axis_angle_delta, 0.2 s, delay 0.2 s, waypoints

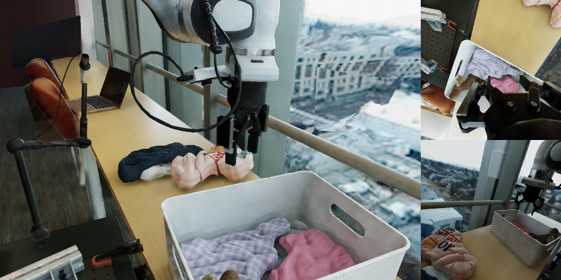R 575 86 247, -3 0 -100, 88 47 -3, 76. Camera 295 -420 527, 35 85 -39, 92 -38 0

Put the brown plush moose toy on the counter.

position: 1.9 -4.6 0.9; rotation: 0.13 -0.89 0.45 2.4; gripper: 7.6
